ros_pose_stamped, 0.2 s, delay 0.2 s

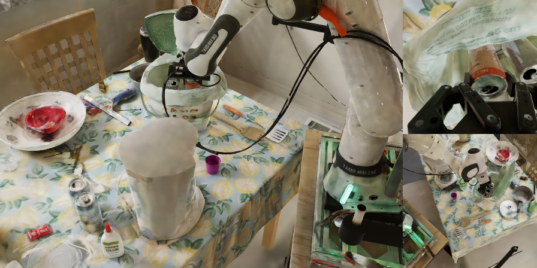R 558 -302 190, 5 -34 -94, 99 15 0, 56. Camera 198 908 1058, 20 -72 -66, -96 -26 0
pose: {position: {x: 0.5583, y: -0.3017, z: 0.1898}, orientation: {x: 0.641, y: 0.748, z: -0.113, w: 0.131}}
gripper: {position: 0.0564}

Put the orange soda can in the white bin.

pose: {position: {x: 0.5663, y: -0.3050, z: 0.1702}, orientation: {x: 0.644, y: 0.746, z: -0.113, w: 0.131}}
gripper: {position: 0.0558}
